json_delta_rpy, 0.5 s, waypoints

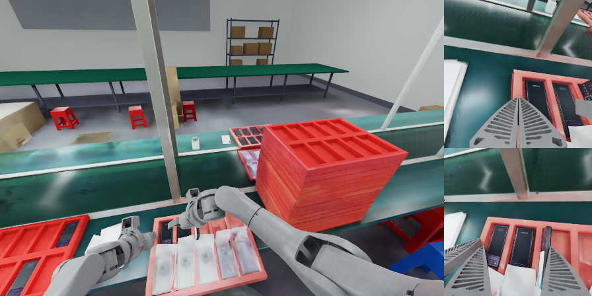R 365 177 90, 37 39 -84, 37 -89 -25, 120. L 343 314 44, 66 -5 -75, 18 -96 22, 0. Base. Camera -113 25 806, 83 -2 -55, -1 -100 1

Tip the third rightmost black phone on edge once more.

{"right": {"position": {"x": -3.5, "y": 9.3, "z": 0.8}, "rotation": {"roll": -0.2, "pitch": 0.5, "yaw": 0.0}}, "left": {"position": {"x": -9.5, "y": -1.0, "z": -10.1}, "rotation": {"roll": 0.2, "pitch": 2.1, "yaw": -0.3}}}
